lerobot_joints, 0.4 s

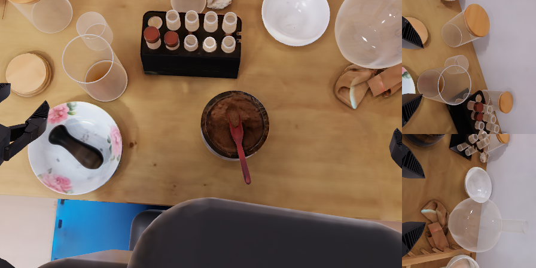R joints 47 -17 -41 -162 -35 67 22, 277 -302 240, 69 26 -67, 27 -96 -8, 59. L joints 54 23 42 -158 24 55 -26, 280 344 231, 70 -19 -69, -34 -93 -10, 63. Camera 145 37 893, 15 1 -99, 9 -100 0
{"right_j1.pos": 46.7, "right_j2.pos": -17.0, "right_j3.pos": -40.6, "right_j4.pos": -161.7, "right_j5.pos": -35.1, "right_j6.pos": 67.1, "right_j7.pos": 22.1, "right_grip.pos": 62, "left_j1.pos": 53.5, "left_j2.pos": 22.6, "left_j3.pos": 42.4, "left_j4.pos": -157.8, "left_j5.pos": 24.2, "left_j6.pos": 55.4, "left_j7.pos": -25.7, "left_grip.pos": 67}

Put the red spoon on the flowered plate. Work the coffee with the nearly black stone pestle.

{"right_j1.pos": 24.9, "right_j2.pos": -25.0, "right_j3.pos": -35.1, "right_j4.pos": -149.5, "right_j5.pos": -83.7, "right_j6.pos": 89.1, "right_j7.pos": -22.4, "right_grip.pos": 42, "left_j1.pos": 56.5, "left_j2.pos": 43.9, "left_j3.pos": 34.5, "left_j4.pos": -153.0, "left_j5.pos": 16.5, "left_j6.pos": 56.2, "left_j7.pos": -20.7, "left_grip.pos": 64}
